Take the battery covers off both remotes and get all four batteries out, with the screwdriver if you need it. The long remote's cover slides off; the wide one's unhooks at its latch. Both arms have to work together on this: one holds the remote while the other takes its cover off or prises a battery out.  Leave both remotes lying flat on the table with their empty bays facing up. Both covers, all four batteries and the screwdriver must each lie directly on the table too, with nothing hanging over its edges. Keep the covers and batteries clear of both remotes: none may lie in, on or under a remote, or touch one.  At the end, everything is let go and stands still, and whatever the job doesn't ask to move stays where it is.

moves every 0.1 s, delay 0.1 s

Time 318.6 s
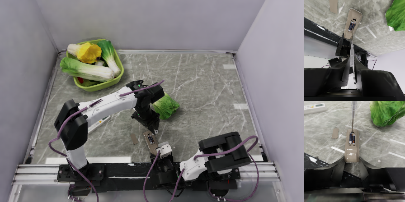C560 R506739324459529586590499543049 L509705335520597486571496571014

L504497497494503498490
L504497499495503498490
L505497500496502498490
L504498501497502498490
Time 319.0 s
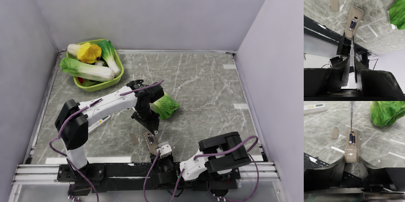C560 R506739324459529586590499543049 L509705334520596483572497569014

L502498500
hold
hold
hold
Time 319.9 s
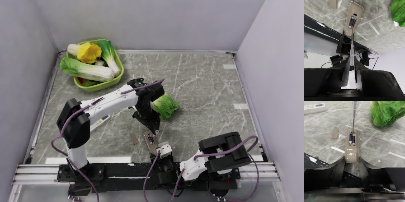C560 R506739324459529586590499543049 L510704335523595478573498569014

L498513498490500493490
L501513495492501494490
L502513494494502494490
L502513494496501496490
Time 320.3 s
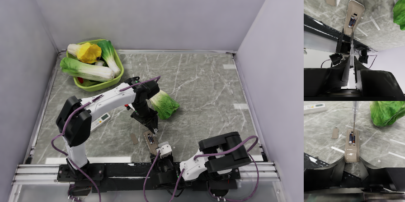C560 R506739324459529587590499543049 L509706335530591471572499570014

L501514495497501497490
L501511496
L500509496
L499508496
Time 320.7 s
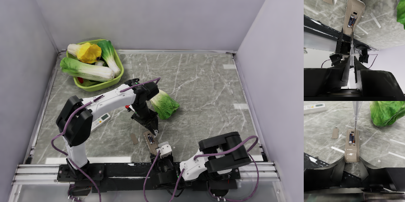C560 R506739324459529587590499543049 L509707335532590469572498569014

L499508496
L498508496
L498508496
L498506497
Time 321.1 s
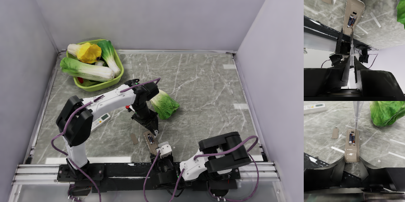C560 R506739324459529587590499543049 L509709335532589468572499569014

L500503498
hold
hold
hold
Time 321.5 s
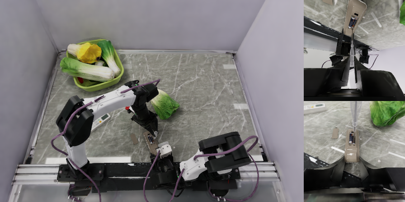C560 R506739324459529587590499543049 L509709334532589468572499569014

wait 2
L499502500
L499504501500499501490
L499504501
L500503502
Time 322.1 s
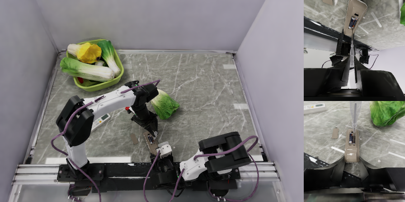C560 R506739324459529587590499543049 L509710334532589468572499569014

L500502502
L500501502
L500502501
L500502500
L500502499
L500502499
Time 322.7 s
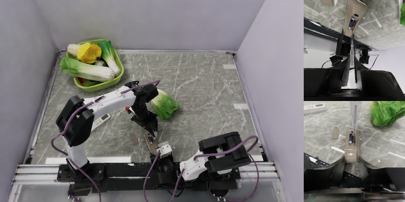C560 R506739324459529587590499543049 L509710334532589468572499569014

L501501498
L501501498
L501501497
L502501497
L501504498
L500507500
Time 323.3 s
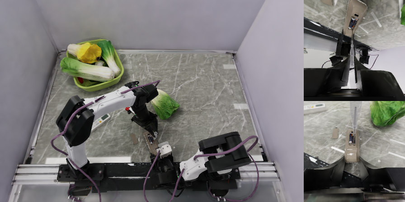C560 R506739324459529587590499543049 L509710334533589468572499569014

L500507500
L500505501
L501502501
hold
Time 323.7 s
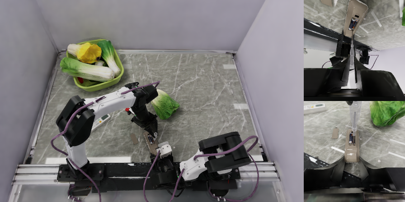C560 R506739324459529587590499543049 L509712334533589468572498569014

hold
hold
hold
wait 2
L501503498504500502490
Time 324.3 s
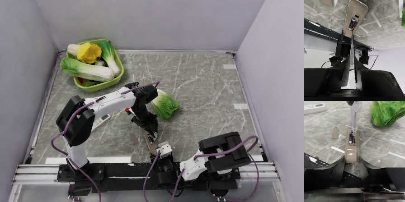C560 R506739324459529587590499543049 L509712334533589468571499570014

L502504496507500503490
L503505494510500504490
L503503493512500505490
L502503491514500506490
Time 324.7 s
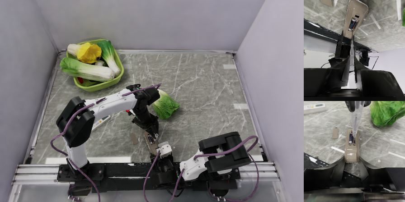C560 R506739324459529586590499543049 L510713332530592473572498570014

L502504491514500506490
L502504491514499506490
L502505492514499506490
L502505492514499506490
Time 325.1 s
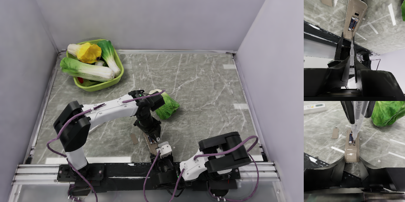C560 R506739324459529586590499543049 L512713329524596485573493568014

L501505492514499506490
L501504493514499506490
L501504493514499506490
L499503496510498504490
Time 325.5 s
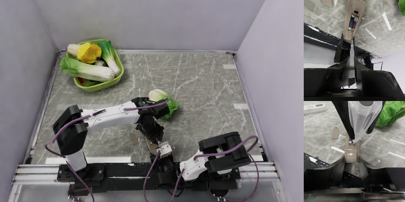C560 R506739324459529586590499543049 L513715326519598496574489567014

L499500499506498502490
L497499501503498501490
L496498501
L496498500
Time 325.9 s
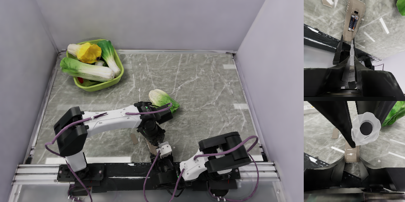C560 R506739324459529586590499543049 L514716325516599501573487567014

L496498500
L495495504497500498490
L494492508493500496490
L494489511488501494490
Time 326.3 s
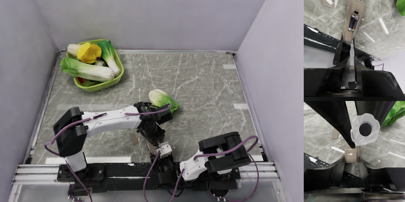C560 R506739324459529587590499543049 L514715325517599501573487568014

L493487512485501492490
L494485509484503492490
L497483505483504491490
L499481504482505490490
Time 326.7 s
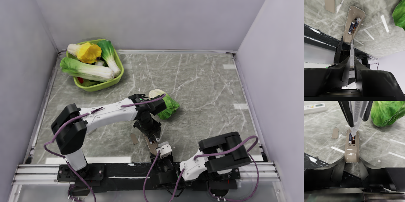C560 R506739324459529587590499543049 L510714331522597491570491571014

L500480505482505491490
L500479506482504490490
L501478505482504490490
L502481501486504491490
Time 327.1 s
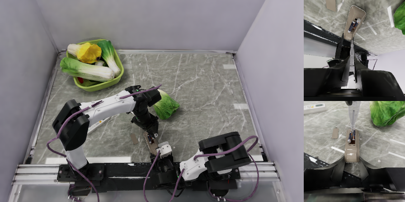C560 R506739324459529587590499543049 L509711334526594479569497572014

L504484499490504493490
L505487496493504494490
L506488497495504494490
L506489499496503495490
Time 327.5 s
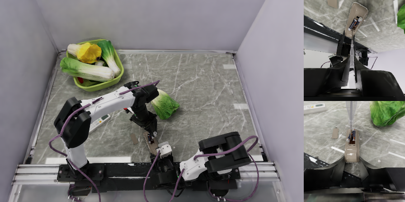C560 R506739324459529587590499543049 L508709334528592472570500571014

L506489500496502495490
L505491501497501496490
L503494501498501497490
L501497500
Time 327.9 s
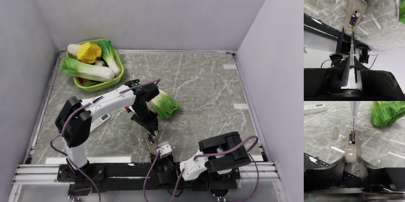C560 R506739324459529587590499543049 L509707334531590469571499570014

hold
hold
hold
hold
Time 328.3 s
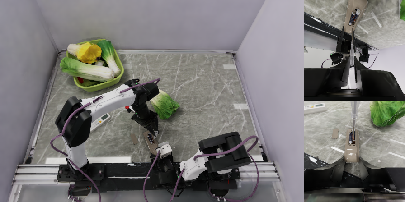C560 R506739324459529587590499543049 L509706334532589468572499570014

L486499507504498505490
L472498513508497510490
L462497516510497513490
L455494518514498515490
L451490517516498516490
L451489516516499516490
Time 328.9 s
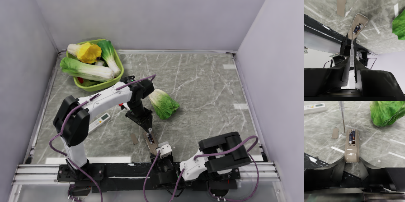C560 R506739324459529587590499543049 L501707338523594473569504572014

L449489517517499517490
L447491518516499518490
L449493517516499518490
L447493518516499519490
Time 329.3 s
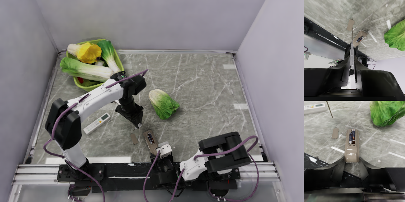C560 R506739324459529587590499543049 L489705343511598485567504574014

L446494518517499519490
L448496516516499519490
L446500516516498520490
L443505515515498522490
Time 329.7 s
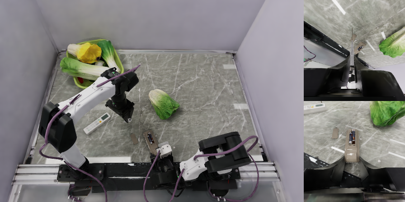C560 R506739324459529587590499543049 L477703349498600498564503577014

L447508513513498521490
L447512515514498522490
L448514517516498522490
L452514517516499520490
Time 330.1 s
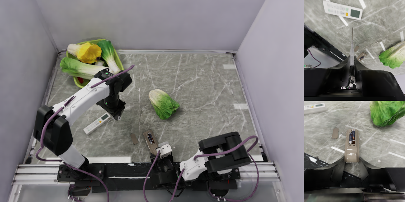C560 R506739324459529587590499543049 L464706352482598506561507579014

L452516520518499520490
L453518522519499520490
L455519521519499520490
L455520523519498520490
